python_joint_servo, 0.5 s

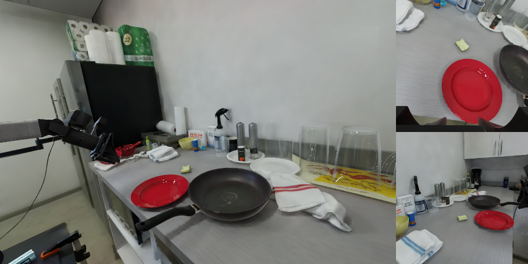R joints 19 83 78 -35 21 -6, 385 65 186, 79 -10 -60, 11 -95 31, 51. Camera 216 -648 406, 66 72 -21, 71 -69 -11
arm.servo_j([0.331, 1.444, 1.368, -0.619, 0.363, -0.100])
arm.gripper.move(0.051)

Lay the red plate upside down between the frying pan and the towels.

arm.servo_j([0.496, 1.647, 1.261, -0.300, 0.639, -0.282])
arm.gripper.move(0.044)
